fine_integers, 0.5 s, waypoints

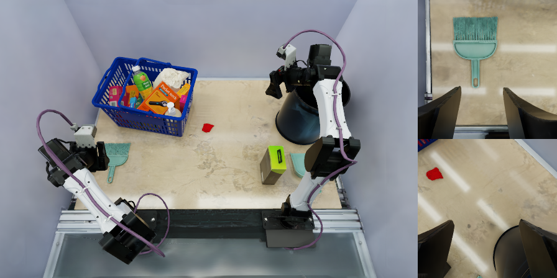R 458 -254 289, 56 58 -59, 72 -70 0, 87. L 187 406 192, 71 1 -71, 1 -100 0, 55. Camera -163 9 978, 48 -1 -88, 0 -100 1
45783,-25398,28885,-23268,-9799,-11825,8749,18683,40592,19182,-28947,-137,-11989,5494

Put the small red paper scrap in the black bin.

44026,-9301,16689,-22436,-11921,-10959,8857,18685,40596,19186,-28942,-127,-12012,5484
